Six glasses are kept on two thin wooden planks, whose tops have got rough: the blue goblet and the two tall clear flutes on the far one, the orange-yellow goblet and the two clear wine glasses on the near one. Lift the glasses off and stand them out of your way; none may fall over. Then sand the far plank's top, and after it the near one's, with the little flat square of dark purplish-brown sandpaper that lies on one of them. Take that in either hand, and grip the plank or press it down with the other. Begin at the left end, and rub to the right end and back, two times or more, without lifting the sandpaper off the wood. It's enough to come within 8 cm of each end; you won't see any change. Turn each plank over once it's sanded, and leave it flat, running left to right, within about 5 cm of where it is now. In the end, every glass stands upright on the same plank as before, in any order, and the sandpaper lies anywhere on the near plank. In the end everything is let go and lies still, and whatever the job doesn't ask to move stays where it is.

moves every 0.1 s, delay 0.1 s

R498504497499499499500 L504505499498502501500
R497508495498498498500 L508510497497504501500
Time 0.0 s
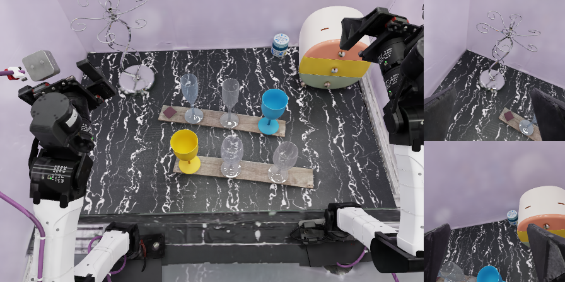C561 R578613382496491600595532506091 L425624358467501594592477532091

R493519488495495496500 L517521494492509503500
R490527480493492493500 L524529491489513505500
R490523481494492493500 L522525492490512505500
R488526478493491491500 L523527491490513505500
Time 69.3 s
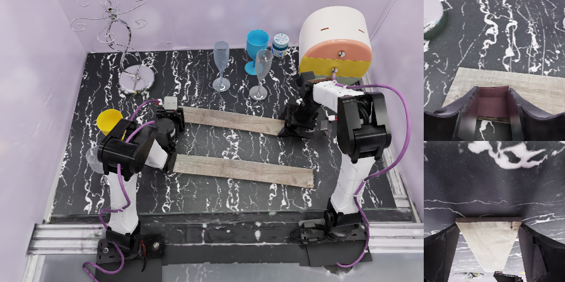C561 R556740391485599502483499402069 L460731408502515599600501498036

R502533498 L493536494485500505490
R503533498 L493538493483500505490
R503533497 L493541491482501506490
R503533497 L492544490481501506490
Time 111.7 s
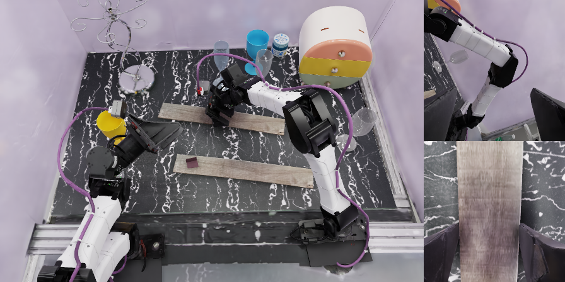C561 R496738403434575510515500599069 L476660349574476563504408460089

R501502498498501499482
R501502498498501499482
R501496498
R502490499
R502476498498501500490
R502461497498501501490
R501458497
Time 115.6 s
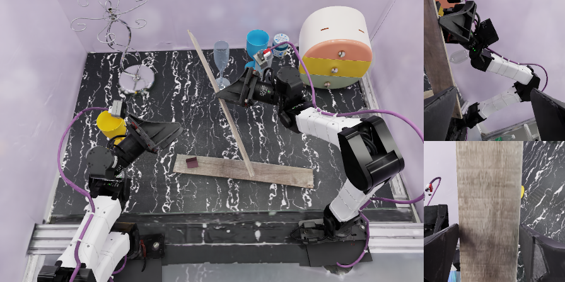C561 R501681387408502539520589542069 L476660349574476563504408460089

R509434491501517533490 L505502508
R509435492504514530490 L514504518
R510437493506513526490 L520505528
R510440495509510521490 L527502533505500500500
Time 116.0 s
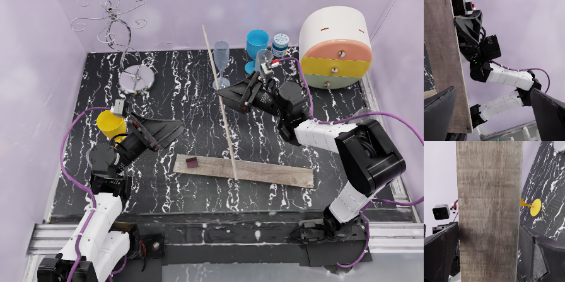C561 R501678386414491551509595531069 L479665354574481565504406467089

R510444494510508517490 L526494535509499500500
R509447493511505514490 L523485532512498499500
R509450491512504512490 L517476521515498498500
R508452490512503511490 L514474516515498498500
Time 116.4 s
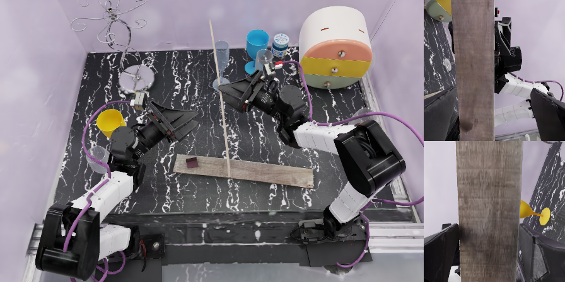C561 R502676387417488554505595529069 L486672365574485566505404473089

R508453490512503511490 L513477513514499498500
R507455491512503510490 L513480513512499499500
R505465492510502508490 L513482512511500499500
R503479495506501505490 L511482509510500499500
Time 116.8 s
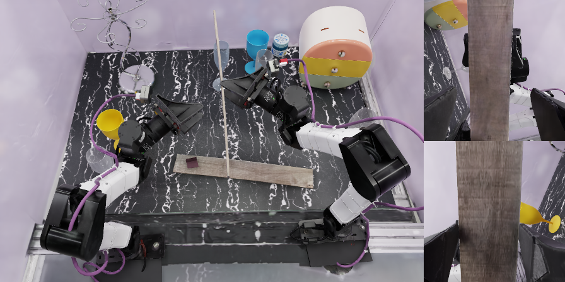C561 R503666385420477555499593537069 L489672370573483566506405470089

R501494499 L510481507510500499500
R500503501 L509482506510500499500
R499506502 L510482506509501499500
R499507502 L510483506509501499500
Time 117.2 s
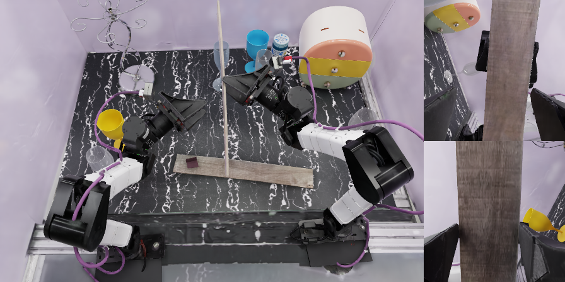C561 R504662384421472555496591540069 L490672373573483566506405469089

R499506502 L509483504509501499500
R499506502 L507482501509501499500
R499506502 L506482499509501499500
R499506502 L505481499509501499500
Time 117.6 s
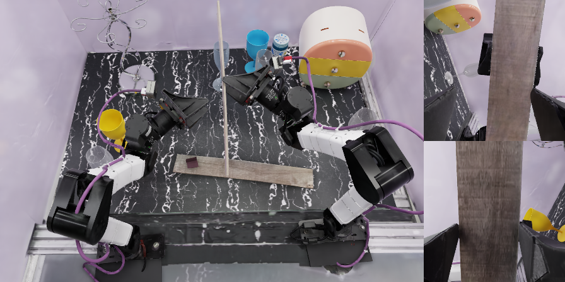C561 R504662384421472555496591540069 L491673374573483566506405469089

R499506502 L505481499509501499500
R499505501 L505482499509501499500
R499506502 L504484498508500499500
R499505501 L503490498505500499500
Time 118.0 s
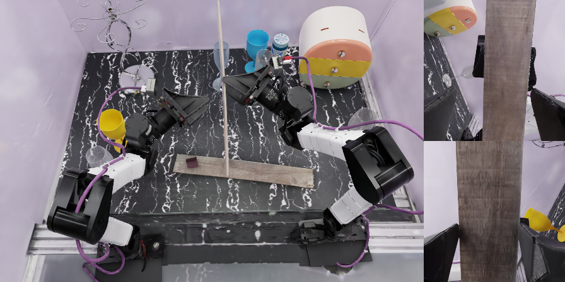C561 R504663385421473555496591540069 L492669374573478564505407463089

R499504501 L501496499
R499503500
R500501500
hold
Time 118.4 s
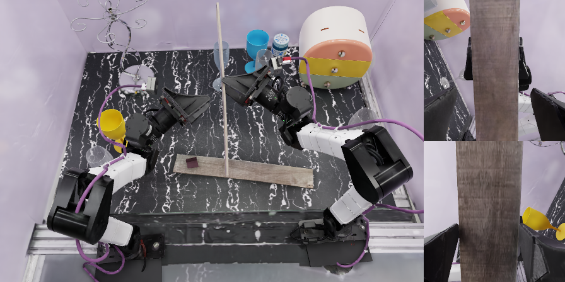C561 R503664385421474555497592539069 L493668374573476564505408461089

hold
L504500500
L508500500
L514499500
L517500501
L515503503
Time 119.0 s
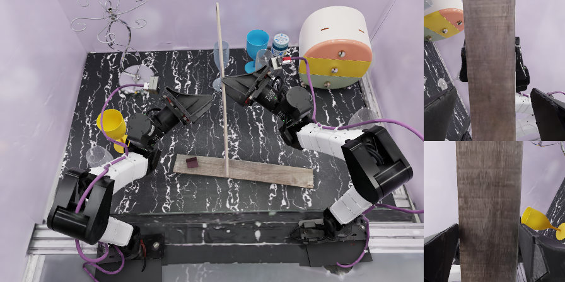C561 R503664385420474555497592539069 L496666373573474563503409459089

L513505504497499502500
L511507504496499502500
L510508504496499502500
L509509504496499502500
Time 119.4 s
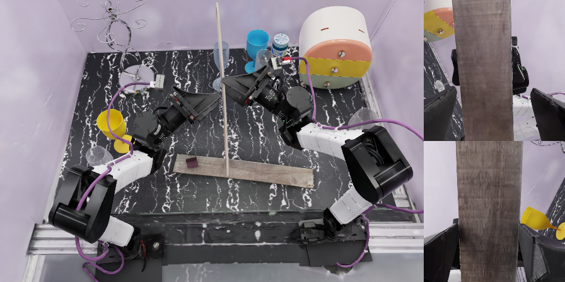C561 R503664385420474555497592539069 L500665373573474563503409458089

L509510504496499502500
L510510504496500502500
L509508503496500502500
L506508503496500502500
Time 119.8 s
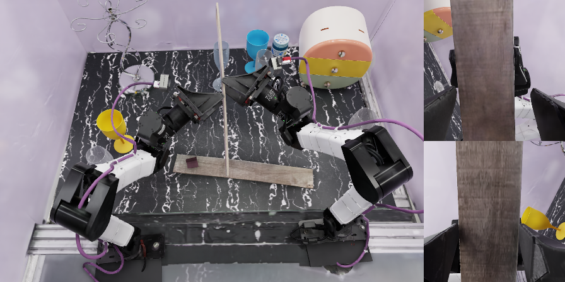C561 R503664385420474555497592539069 L502665374573474563504409459089

L503508502496500502500
L502508502497500502500
L502508502497500502500
L502508501497500502500
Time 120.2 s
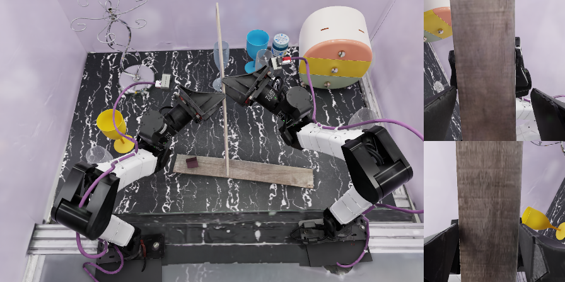C561 R503664385420474555497592539069 L503665374573475563504409459089

L502508501497500501500
L501508501497500501500
L501506501
L500505500
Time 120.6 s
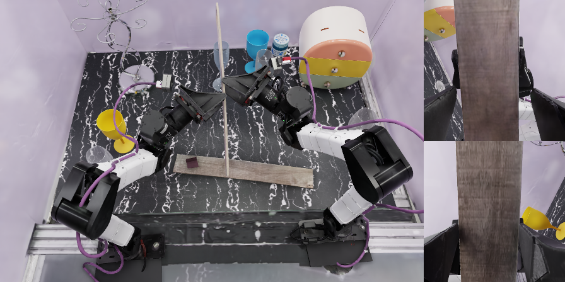C561 R503664385420474555497592539069 L503667375573476564505408460089

L500502500
hold
hold
hold
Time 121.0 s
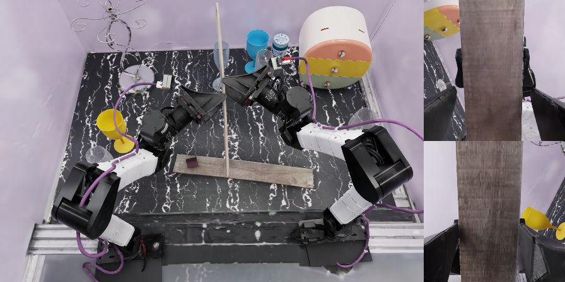C561 R503664385420474555497592539069 L503667375573477564505408461089

hold
L500500499500500500461
L500501499500500500461
L500501499500500500471
L500501499500500500483
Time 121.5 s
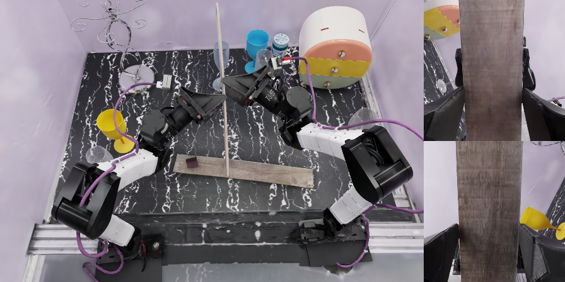C561 R503664385420474555497592539069 L503667375573477564505408461069

L500501499500500500483
L500501499500500500483
R500499500500500500523
R500500500500500500523
R500499500500500500521
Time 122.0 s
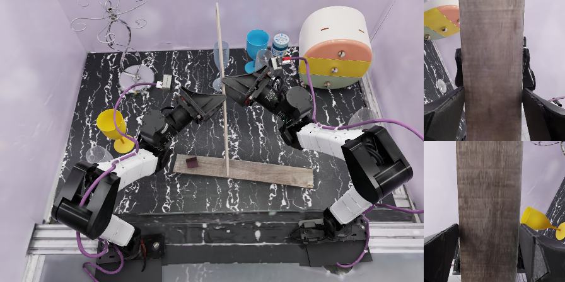C561 R503664385420474555497592539089 L503667375573477564505408462069

hold
hold
hold
hold
R506500501
